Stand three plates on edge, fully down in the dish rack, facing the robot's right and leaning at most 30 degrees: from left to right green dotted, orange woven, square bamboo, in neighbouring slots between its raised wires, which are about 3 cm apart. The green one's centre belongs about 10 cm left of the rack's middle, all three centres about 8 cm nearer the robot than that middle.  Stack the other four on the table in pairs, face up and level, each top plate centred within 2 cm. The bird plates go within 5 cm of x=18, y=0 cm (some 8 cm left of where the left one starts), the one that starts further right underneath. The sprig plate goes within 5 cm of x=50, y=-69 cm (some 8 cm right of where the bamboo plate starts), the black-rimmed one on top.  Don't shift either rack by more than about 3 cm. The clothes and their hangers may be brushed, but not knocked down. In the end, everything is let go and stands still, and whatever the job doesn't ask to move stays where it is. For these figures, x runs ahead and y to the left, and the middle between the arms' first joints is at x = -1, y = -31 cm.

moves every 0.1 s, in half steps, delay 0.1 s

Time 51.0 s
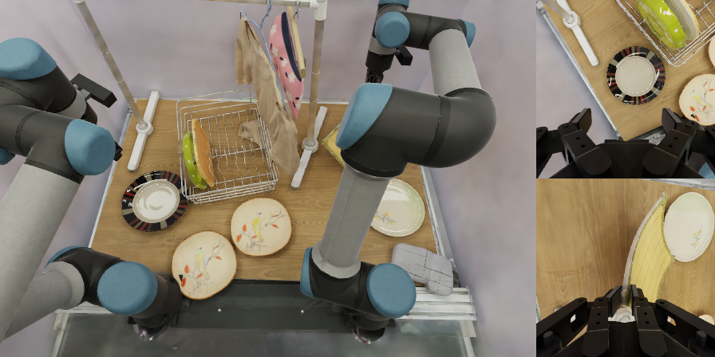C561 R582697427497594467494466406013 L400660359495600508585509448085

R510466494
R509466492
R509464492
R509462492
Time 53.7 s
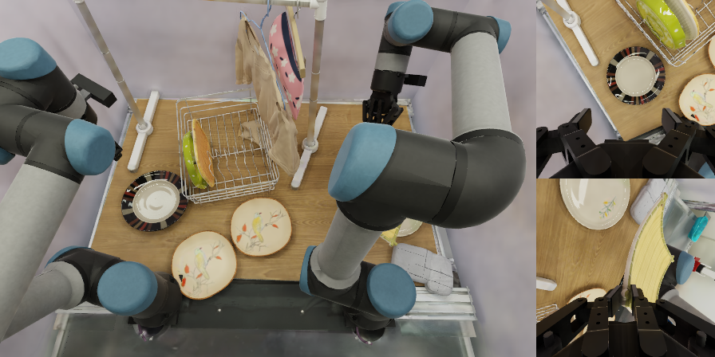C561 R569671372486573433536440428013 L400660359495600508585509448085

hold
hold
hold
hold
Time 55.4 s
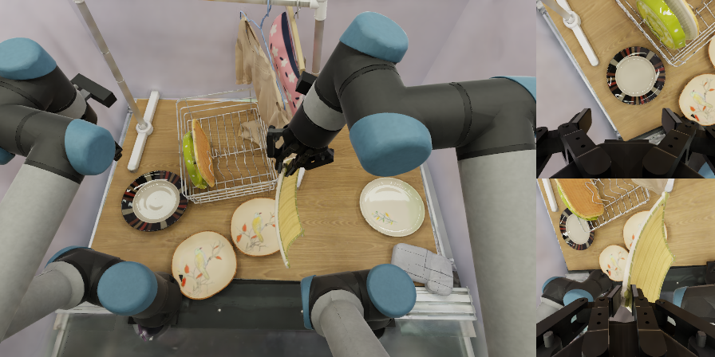C561 R504633323461592496592538489013 L400660359495600508585509448085

R481486467514486508490
R493498492
hold
hold
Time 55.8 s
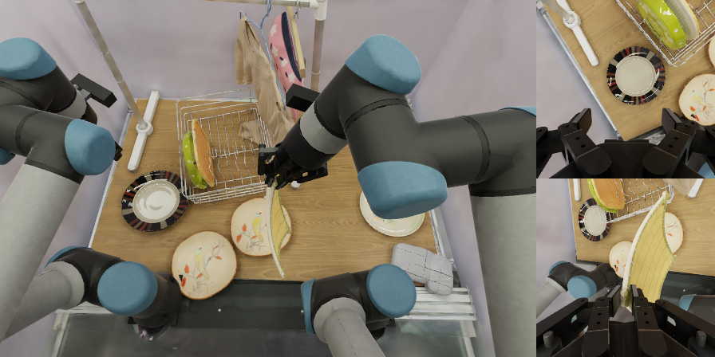C561 R502631319458591499591542497013 L400660359495600508585509448085

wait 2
R499500503
R495504515503498501490
R490508531506498503490
R485512550511498503490
R478516563514498504490
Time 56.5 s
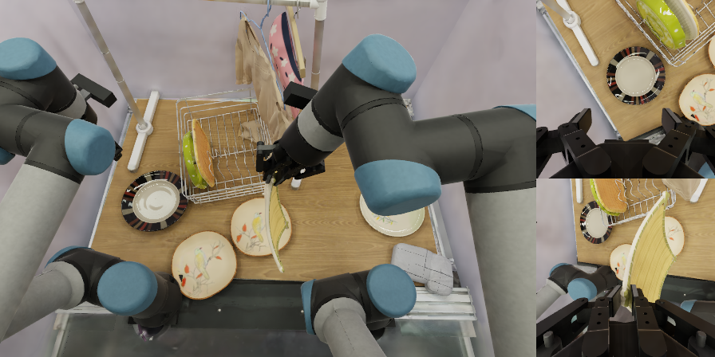C561 R500632324457590502590543499013 L400660359495600508585509448085

R474520575516496504490
R469526582520494507490
R465528589523494508490
R461530589524494509490
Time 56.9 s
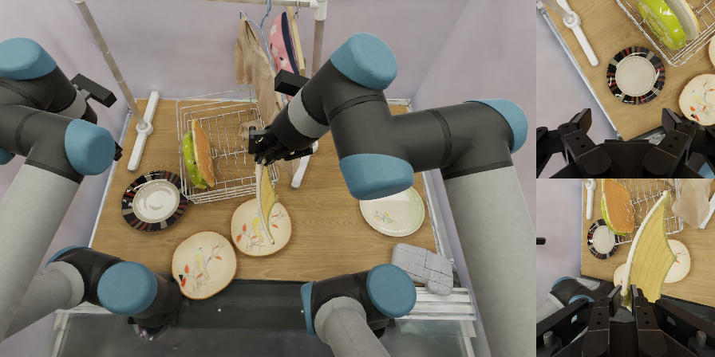C561 R496636336454588510589546506013 L400660359495600508585509448085

R458530588526494508490
R454532586527492510490
R452534582527492510490
R453534575527492510490
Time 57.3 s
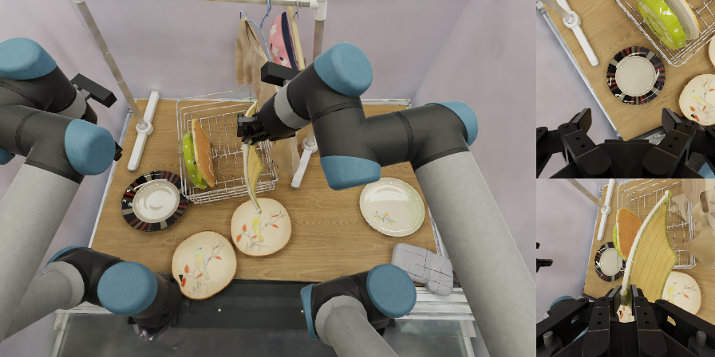C561 R488641352448583523586549518013 L400660359495600508585509448085

R453534566527492510490
R454532556527492510490
R454532549528492512490
R457530538527492510490
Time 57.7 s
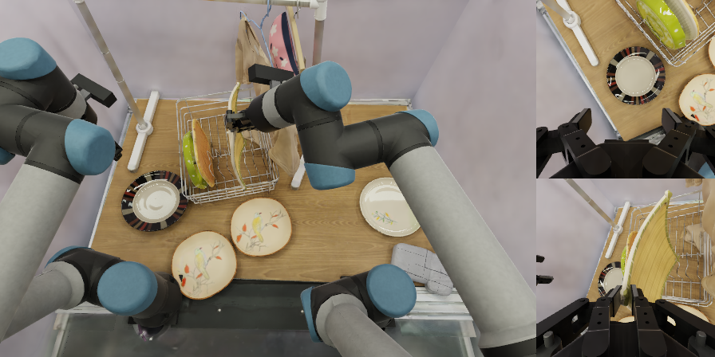C561 R480647364442574534581550530013 L400660359495600508585509448085

R460528530525492511490
R464524521522492510490
R468522513521492509490
R473518509518494508490
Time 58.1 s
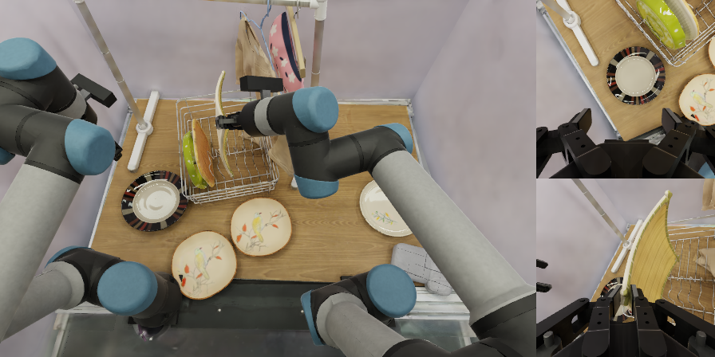C561 R473651370435564542576549542013 L400660359495600508585509448085

R477516504516494507490
R482512501513496506490
R487510498509496504490
R493506499
